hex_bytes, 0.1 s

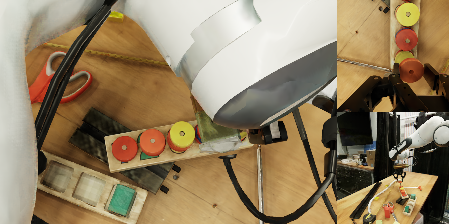R 98 585 160, -10 99 -9, -19 7 98, 35. Camera 677, 0 96 27, 100 0 0

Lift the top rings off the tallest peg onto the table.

7F37EC7B87EB7E9803B87
